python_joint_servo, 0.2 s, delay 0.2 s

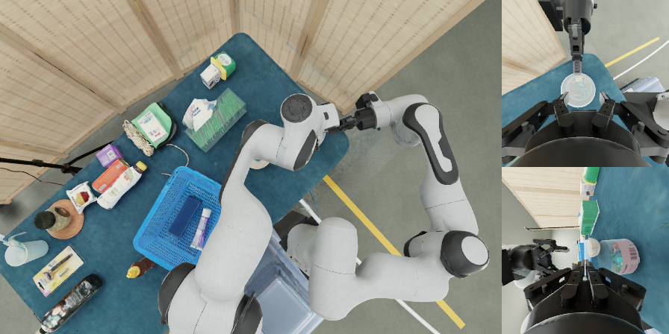R joints 42 -93 -107 -109 -18 90 -58, 294 -570 127, 41 90 -16, -9 -13 -99, 3. L joints -53 49 -16 -68 -6 125 11, 311 -491 177, -18 -29 -94, -90 43 4, 65. Camera 288 -201 1016, 8 -6 -99, -62 -79 0
right.servo_j([0.739, -1.627, -1.862, -1.906, -0.319, 1.574, -1.014])
right.gripper.move(0.003)
left.servo_j([-0.925, 0.855, -0.276, -1.178, -0.112, 2.188, 0.186])
left.gripper.move(0.065)

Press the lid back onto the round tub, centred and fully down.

right.servo_j([0.776, -1.618, -1.910, -1.844, -0.296, 1.548, -1.105])
right.gripper.move(0.000)
left.servo_j([-0.993, 0.974, -0.229, -1.017, -0.063, 2.172, 0.132])
